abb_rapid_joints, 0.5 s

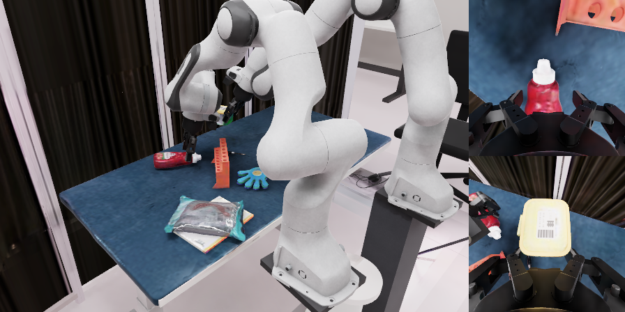R joints 21 24 3 -123 5 175 -53, 625 16 140, 42 21 -88, 44 -90 0, 65. L joints -14 32 9 -115 18 150 47, 617 227 45, 10 23 -97, -91 41 1, 85. Camera -463 809 735, 69 -52 -50, -60 -80 0
T_ROB_R: MoveAbsJ [20.5,24.3,2.9,-122.8,4.9,175.0,-53.2], vmax, fine, tool0;
T_ROB_R: g_MoveTo 65.2;
T_ROB_L: MoveAbsJ [-13.9,32.3,9.0,-115.4,18.2,150.5,47.4], vmax, fine, tool0;
T_ROB_L: g_MoveTo 84.7;

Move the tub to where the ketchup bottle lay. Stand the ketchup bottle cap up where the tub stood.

T_ROB_R: g_MoveTo 25.2;
T_ROB_L: MoveAbsJ [-13.7,36.4,9.2,-113.0,18.4,152.5,47.0], vmax, fine, tool0;
T_ROB_L: g_MoveTo 84.8;
